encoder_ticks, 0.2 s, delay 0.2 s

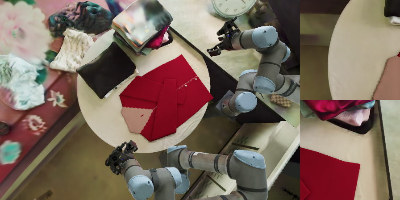R joints -68 -53 -112 -80 81 23, 368 -347 418, 43 0 -90, -5 -100 -3, 87. L joints -47 -52 -111 -85 73 35, 369 357 430, 46 2 -89, 6 -100 1, 88. Camera 347 183 1360, 8 -11 -99, -75 -66 1
1275,1440,770,1134,2971,2310,87,1510,1452,786,1083,2876,2448,88

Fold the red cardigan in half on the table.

1457,1437,678,1036,3012,2827,65,1272,1416,693,1064,3040,1990,64
